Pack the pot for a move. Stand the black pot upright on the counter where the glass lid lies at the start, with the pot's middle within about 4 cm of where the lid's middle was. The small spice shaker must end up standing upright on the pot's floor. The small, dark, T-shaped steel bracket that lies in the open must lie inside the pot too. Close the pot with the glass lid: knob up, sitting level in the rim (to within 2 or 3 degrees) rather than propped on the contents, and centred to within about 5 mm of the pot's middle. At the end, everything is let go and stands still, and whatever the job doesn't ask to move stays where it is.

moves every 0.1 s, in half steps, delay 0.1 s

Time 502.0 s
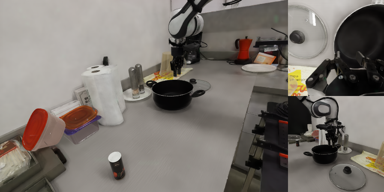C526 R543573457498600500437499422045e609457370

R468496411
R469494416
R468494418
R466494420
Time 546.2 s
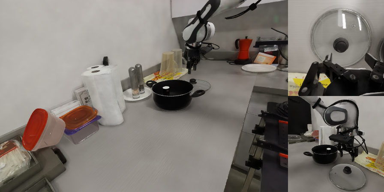C526 R577585491499600503437501422083e615470387

R516512516
R514510515
R510508510
R507506505
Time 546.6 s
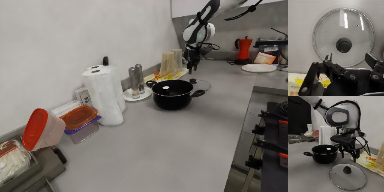C526 R579585493499600503437501422083e615471388

R504504501
R504504501
R506502499495500497500
R504502501
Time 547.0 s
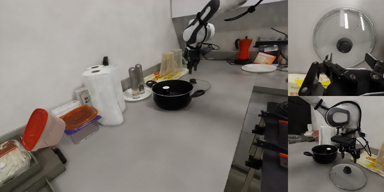C526 R579586493499600501437501422083e615472389

R503502502
hold
hold
hold
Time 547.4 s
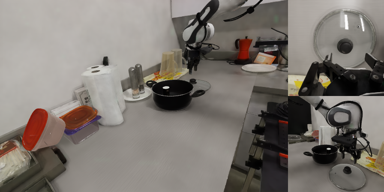C526 R580586494500600500437500422083e615473390

hold
hold
hold
hold
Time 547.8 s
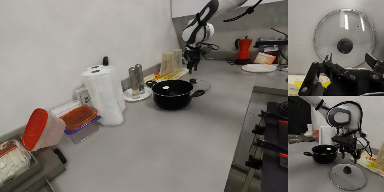C526 R579586494500600500437501422083e615474390

hold
R501518498
R502534497
R502550497500500500490
R500556500502500501490
R499552504503500502493
R497540508
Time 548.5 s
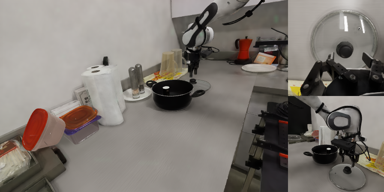C526 R580593492501600498437499422073e614476391

R496530509
R496524509
R495522511
R495522511
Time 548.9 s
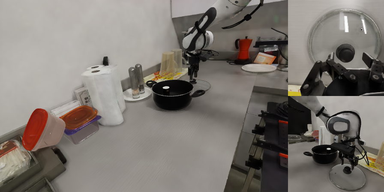C526 R580597492501600498437500422073e613478392

R495522511505498503495
R495522511505498503495
R495518511
R495514511
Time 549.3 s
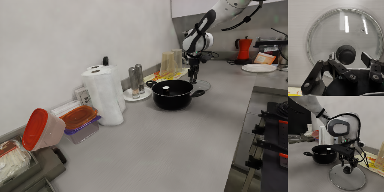C526 R581600492502600498437500422068e613479392

R495510511
R495506511
R494504508
R495502504
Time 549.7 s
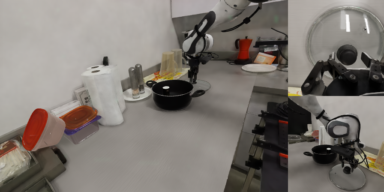C526 R580601493501600500437501422068e613480393

R496500502500500503460
R497500500499500502460
R498500499500500500460
R498500499500500500460
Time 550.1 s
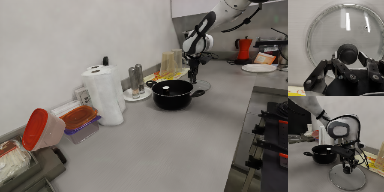C526 R580601494500600500437500422046e614480393

R500500497498500499460
R500500497498500499460
R500500497498500499460
hold
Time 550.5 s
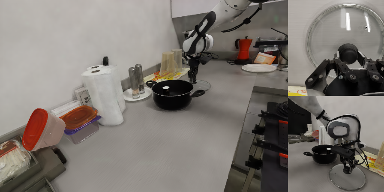C526 R580601494500600500437500422046e614480393

R500482497
R500464497
R500436497
R501408498
R504382498
R505366496
R507362493
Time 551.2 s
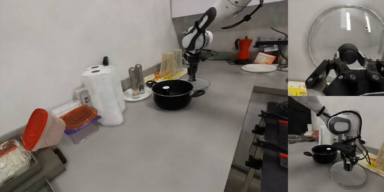C526 R578592494499600500438499422046e614477391

R511364491
R509372484
R505378479
R491392461
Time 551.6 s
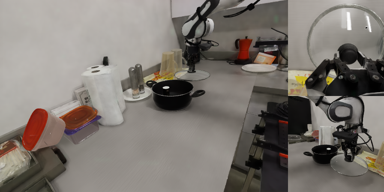C526 R577576494497600499438498422046e616470388

R479404446502502494490
R467428430502502494490
R461448416501504491490
R462462409501506491490
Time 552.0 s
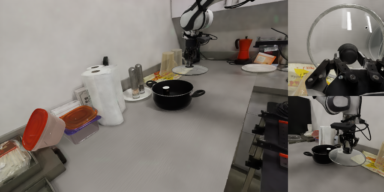C526 R570568488497600499439498421046e615465383

R462470409503506492490
R464472413503506495490
R463470417505506496490
R465470418505506496490
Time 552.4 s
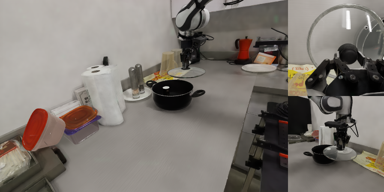C526 R561568476498600497440497420046e613460377

R464470420508506496490
R461470421508506496490
R461470421508506496490
R461470421507506497490
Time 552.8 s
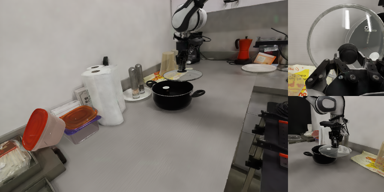C526 R552568465499600497440497420046e611457373

R461470423507506497490
R463470425508508499490
R465472428510508497490
R481472447510506497490
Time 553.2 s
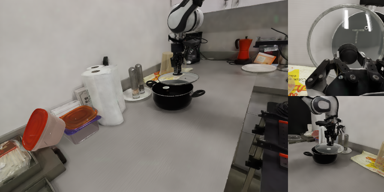C526 R542568454499600497439497421046e609455368

R485472455508506499490
R491470464508506499490
R493470468508506499490
R495470469507506497490
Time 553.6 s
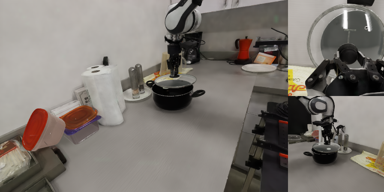C526 R538569447499600497439497421046e608454366

R497470476507506497490
R501470478508506499490
R504472483508506499490
R504472483508506499490
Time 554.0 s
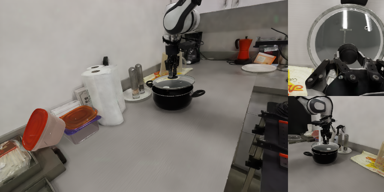C526 R535568444499600497439497421046e608453365

R504472483508506499490
R503470482508506499490
R504470483508506499490
R508470489508506499490
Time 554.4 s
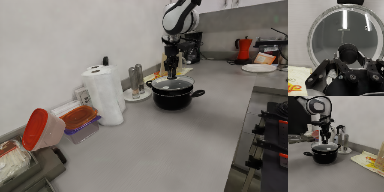C526 R533569442499600497439497421046e608453364

R512470494508506499490
R514470498508506499490
R516472499508506499490
R514474498507504497490
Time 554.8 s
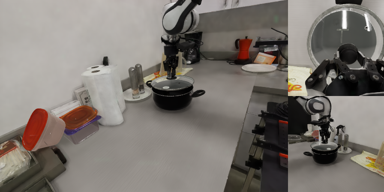C526 R533567442499600498438498422046e608452363

R511480495
R505490496
hold
R500504503
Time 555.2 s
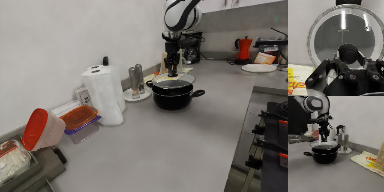C526 R535564440500600500437500422046e610450361

R501506506
R500506507
R497504508
R494504505
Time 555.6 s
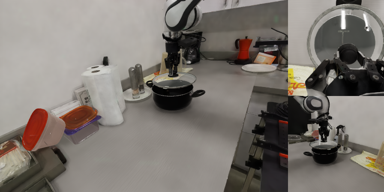C526 R535564441500600500437501422046e610450361

R495504504
R495504504
R495504504
R497502505
R497500505
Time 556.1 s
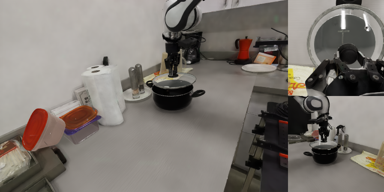C526 R535565440500600500437501422046e610450361

R497498505
R498498503
hold
hold
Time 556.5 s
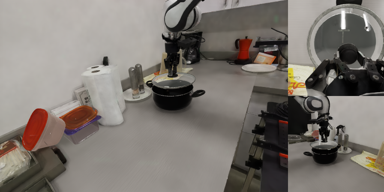C526 R535565441500600501437501422046e609451361

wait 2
R500512500
R497524500
R496532502
R494536505
R493532507
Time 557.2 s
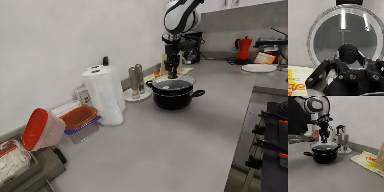C526 R535568441501600500437501422046e608452362

R491526506
R491520506
R492518504
R492518504
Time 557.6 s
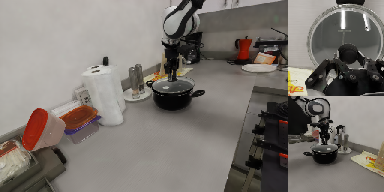C526 R534572442501600500437501422046e607454364

R493516503
R493512503
R496506502
R496502502
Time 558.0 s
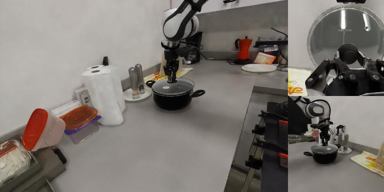C526 R534574442501600500437501422046e606455365

R496500502
hold
hold
hold
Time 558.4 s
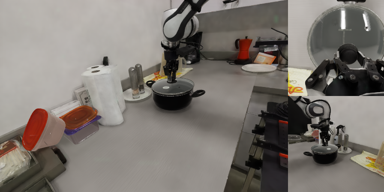C526 R533574442501600501437501422046e606455365

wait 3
R500504497
R500508497
R500512497
R501514496
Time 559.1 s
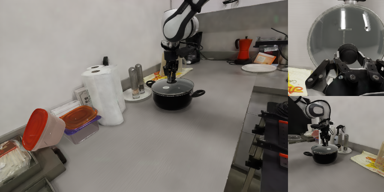C526 R533575443501600501437501422046e605455365

R501514496
R501514496
R501510496
R501510496
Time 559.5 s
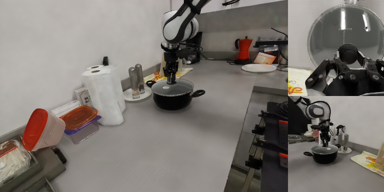C526 R533576443501600501437501422046e605455365

R502510494
R502508494
R502508494
R502508494
R502508494
R502508494
R502508494
R502508494
R502508494
R502508494
R502508494
R502508494497500500526
R502508494497500500526
R502508494497500500526
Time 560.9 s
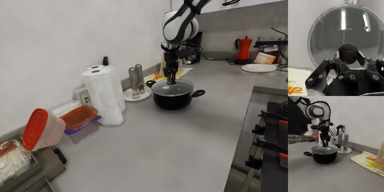C526 R533577442500600501437501422053e605456365

R501504498499500502518
R499496504499500502509
R498492506
R499478504
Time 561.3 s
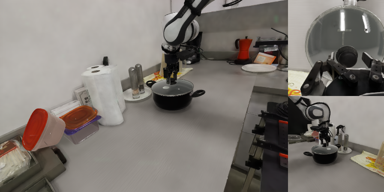C526 R533578442500600500437500422071e605456366

R498464503
R498442503500500500507
R500424500498500499507
R503412495497500498509
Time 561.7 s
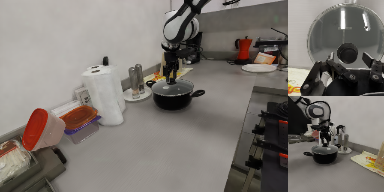C526 R532574443498600501437500422078e606454365

R506406492
R506418492498500496505
R509432491
R509456491
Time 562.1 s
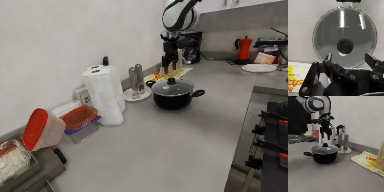C526 R532563443498600501437500422083e609452362

R509476491
R507488493
R507492493496500495500
R507492493
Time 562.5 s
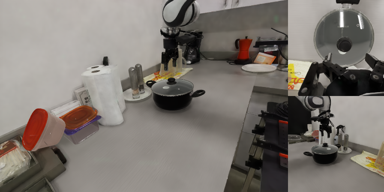C526 R532560443498600501437499422084e610450361

R505492496
R503492500
R503494500
hold
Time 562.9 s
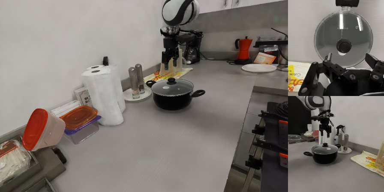C526 R533559442499600499437499422084e610450361

hold
hold
hold
hold
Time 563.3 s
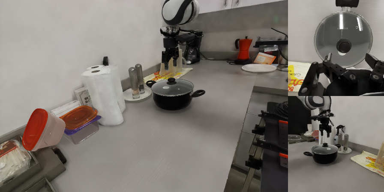C526 R533559442499600499437499422084e610450361

hold
hold
hold
hold
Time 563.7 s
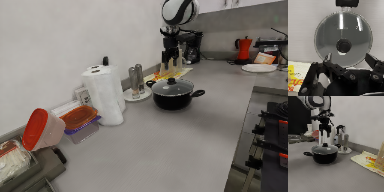C526 R533559442499600499437499422084e610450361

hold
hold
hold
hold
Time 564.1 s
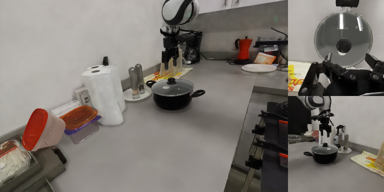C526 R533559442500600499438499422084e610450361

done
